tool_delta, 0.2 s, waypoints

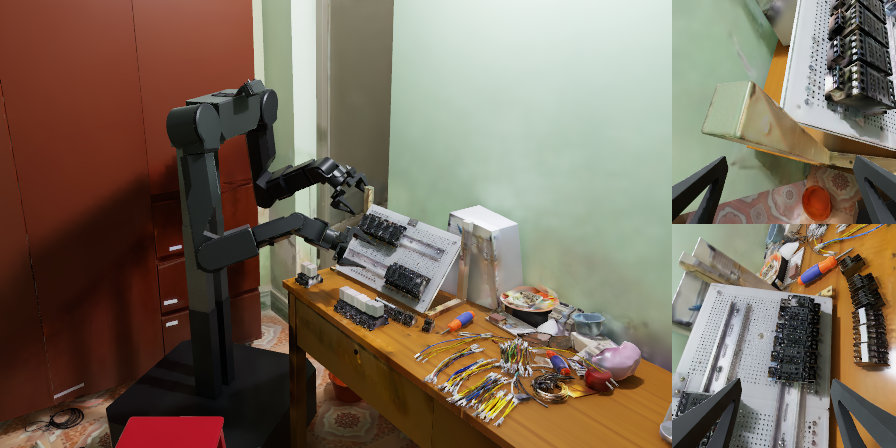R 92 725 1721, 91 37 -16, -40 77 -49, 70. L 86 669 2044, 73 62 -29, -61 39 -69, 99. Camera 874, 0 34 94, 100 0 0

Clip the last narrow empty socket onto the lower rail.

done
